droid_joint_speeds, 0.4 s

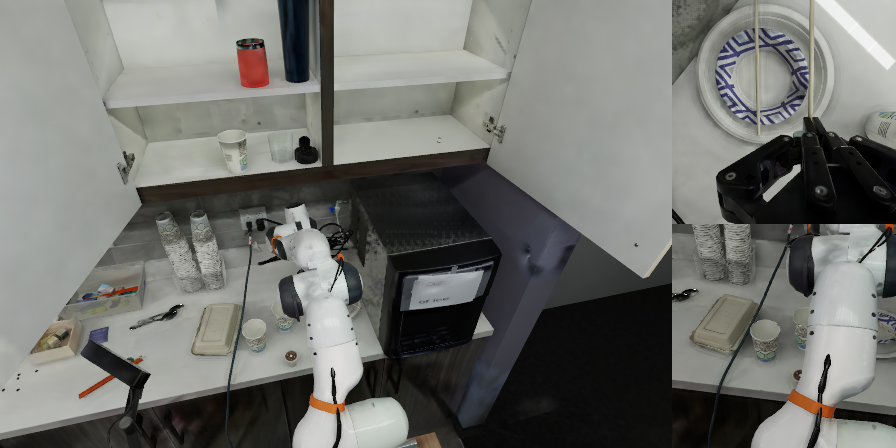R joints 4 48 -5 -70 -5 107 -39, 700 -22 139, -19 -15 -97, -66 75 1, 4. Camera -355 110 1235, 78 -16 -60, -21 -98 0

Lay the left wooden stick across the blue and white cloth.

[-0.03, 0.24, -0.03, 0.14, -0.03, 0.03, -0.06, 1.00]
